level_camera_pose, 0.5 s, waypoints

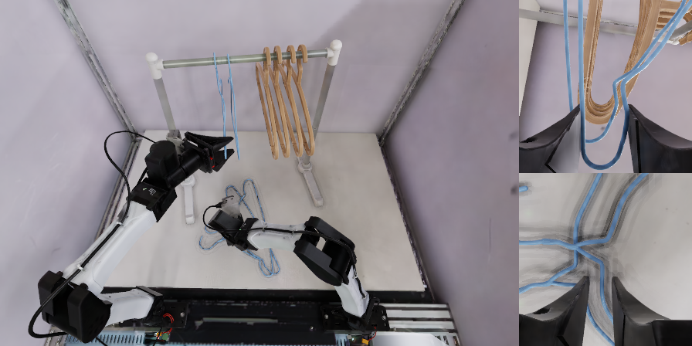R -79 940 382, -22 80 56, 93 0 37, 21. L -79 572 488, 60 11 79, -2 -99 15, 39. Camera 958, 1 82 57, 100 -1 0
R480735345478580556593500537021 L480643372560511579498401515039

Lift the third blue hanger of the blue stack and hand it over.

R480735346478580556593500537021 L480643372560511579498401515000
